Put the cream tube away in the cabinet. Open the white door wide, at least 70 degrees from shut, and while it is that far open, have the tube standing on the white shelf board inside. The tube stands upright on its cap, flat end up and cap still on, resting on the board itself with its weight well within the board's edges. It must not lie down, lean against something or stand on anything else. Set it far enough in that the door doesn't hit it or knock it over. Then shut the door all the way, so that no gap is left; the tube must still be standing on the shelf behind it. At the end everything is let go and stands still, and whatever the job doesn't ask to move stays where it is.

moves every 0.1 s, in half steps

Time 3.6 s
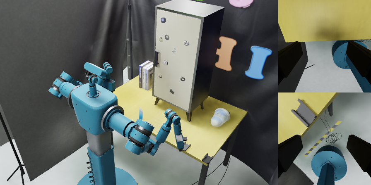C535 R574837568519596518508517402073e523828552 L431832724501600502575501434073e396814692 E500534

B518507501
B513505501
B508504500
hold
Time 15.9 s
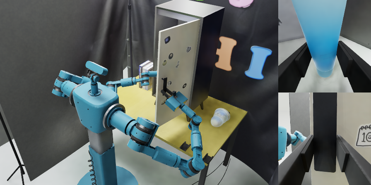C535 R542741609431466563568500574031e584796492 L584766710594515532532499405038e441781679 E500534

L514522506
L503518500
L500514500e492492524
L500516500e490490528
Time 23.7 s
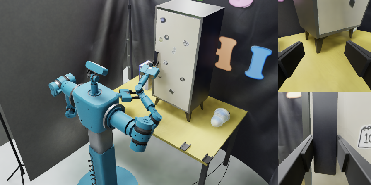C535 R536740715549466580586500448031e530789588 L499823710596515524524500403066e354833685 E500534

hold
R503500500500500500524
R501500499500500500524
R501500499501500499513
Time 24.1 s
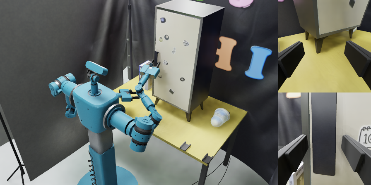C535 R537740715549466580585500448054e530789588 L499823710596515524524500403066e354833685 E500534

hold
R492506485
R483512472
R471524453
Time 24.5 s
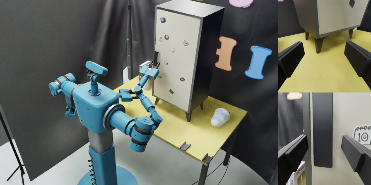C535 R534741710549465580585500448054e530792586 L499823710596515524524500403066e354833685 E500534

R461528436
R461530436e512542468
R463530439e511536471
R473522455
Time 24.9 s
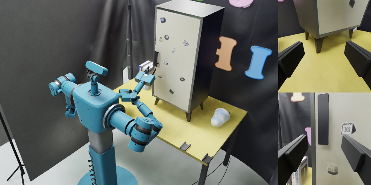C535 R527747697549465580585500448054e531801580 L499823710596515524524500403066e354833685 E500534

R482516471
R491508487
R497502497
Re510496499
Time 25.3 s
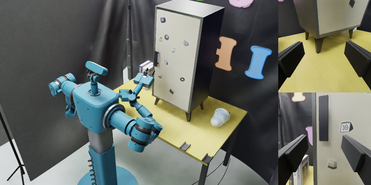C535 R525749694549466580585500448054e531803579 L499823710596515524524500403066e354833685 E500534

hold
hold
hold
hold
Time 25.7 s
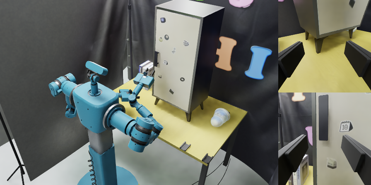C535 R525749694549466580585500448054e531803579 L499823710596515524524500403066e354833685 E500534

hold
hold
hold
hold
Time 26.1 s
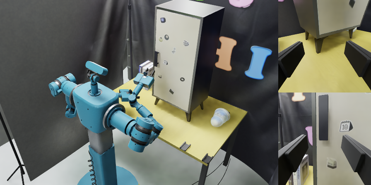C535 R525749694549466580585500448054e531803579 L499823710596515524524500403066e354833685 E500534

hold
hold
hold
hold
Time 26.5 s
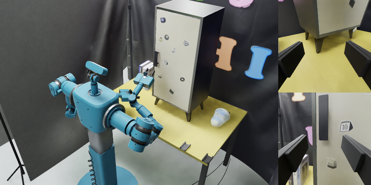C535 R525749694549466580585500448054e531803579 L499823710596515524524500403066e354833685 E500534

hold
hold
hold
hold
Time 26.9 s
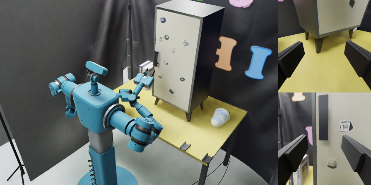C535 R525749694549466580585500448054e531803579 L499823710596515524524500403066e354833685 E500534

done
